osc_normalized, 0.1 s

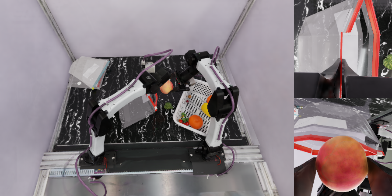R 336 -98 214, -11 62 -77, -94 -33 -13, 75. L 329 30 211, 69 18 -70, 15 -98 -10, 1. Camera -176 37 954, 51 -2 -86, -3 -100 0

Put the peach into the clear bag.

[0.004, 0.021, 0.006, 0.020, -0.012, 0.024, 0.23, 0.000, 0.000, 0.000, 0.000, 0.000, 0.000, 1.00]
